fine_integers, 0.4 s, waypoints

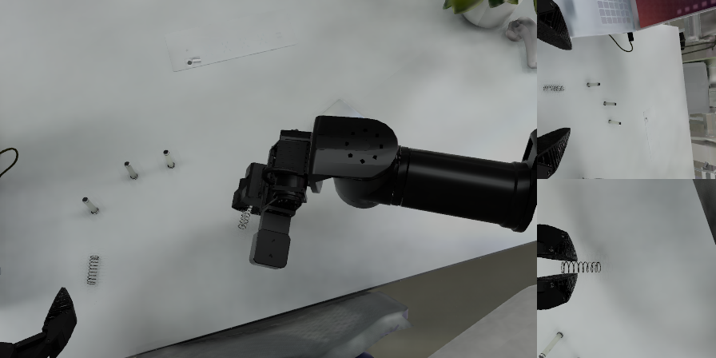R 477 27 69, 20 23 -95, 38 88 29, 14. L 381 340 254, 80 -20 -57, -26 -96 -3, 92. Camera 163 79 888, 40 -11 -91, -27 -96 0
47668,2732,6901,6188,28984,4077,1423,38063,34046,25373,26716,-3826,14127,9240

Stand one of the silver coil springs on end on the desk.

54571,-2266,6949,895,26018,2802,0,38063,34046,25373,26716,-3826,14127,9240
